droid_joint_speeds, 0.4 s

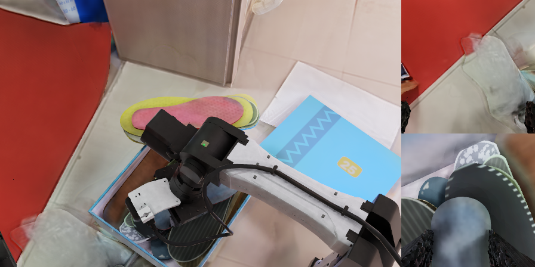R joints 29 91 86 -74 -20 -64, 250 -22 187, -1 39 -92, 100 8 2, 47. L joints 13 77 99 -83 6 9, 280 282 300, 47 2 -88, 4 -100 0, 94. Camera 29 26 918, 42 -21 -88, -44 -90 1

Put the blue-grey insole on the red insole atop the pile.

[0.00, 0.02, 0.05, -0.04, 0.00, 0.01, 0.54, 0.00, 0.00, 0.00, 0.00, 0.00, 0.00, 0.00]
